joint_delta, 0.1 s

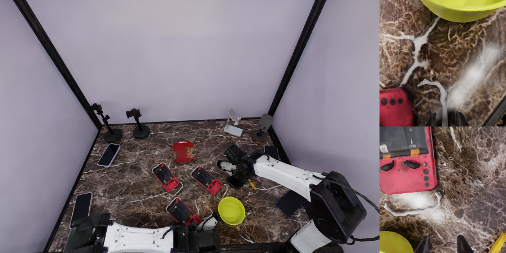R joints 35 95 63 -49 -1 -9, 270 -229 65, 12 10 -99, 64 -76 0, 29. L joints -86 123 84 -29 -17 -32, 79 -76 19, 30 -34 -89, -77 -64 -2, 23. Camera -63 -41 826, 68 0 -73, -3 -100 -3

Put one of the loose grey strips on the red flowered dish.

R506509509476503511501 L503501494513507501501
